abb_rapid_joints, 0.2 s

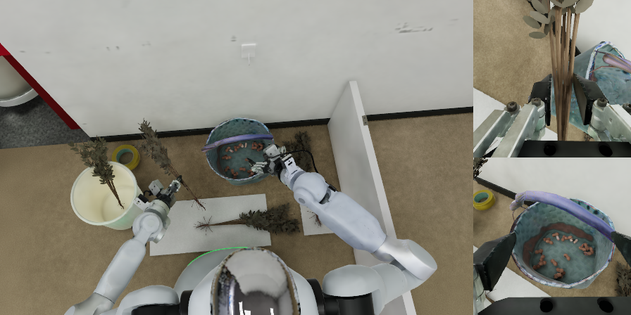R joints -45 44 -7 118 59 -41 20, 516 -84 425, 69 42 -59, 49 -87 -3, 92. L joints 69 -43 -6 -103 -106 3 -24, 488 232 272, 73 -27 -62, 36 -63 69, 22. Camera 22 17 1636, 37 -2 -93, -9 -100 -2
T_ROB_R: MoveAbsJ [-45.4,43.7,-6.9,118.4,58.5,-40.6,20.0], vmax, fine, tool0;
T_ROB_R: g_MoveTo 92.3;
T_ROB_L: MoveAbsJ [69.1,-43.0,-6.0,-103.4,-105.6,3.4,-23.6], vmax, fine, tool0;
T_ROB_L: g_MoveTo 21.7;

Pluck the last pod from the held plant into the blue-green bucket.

T_ROB_R: MoveAbsJ [-37.6,39.3,-12.8,119.9,66.6,-41.6,25.1], vmax, fine, tool0;
T_ROB_R: g_MoveTo 93.0;
T_ROB_L: MoveAbsJ [64.2,-39.6,0.1,-97.6,-98.0,12.5,-24.5], vmax, fine, tool0;
T_ROB_L: g_MoveTo 0.0;
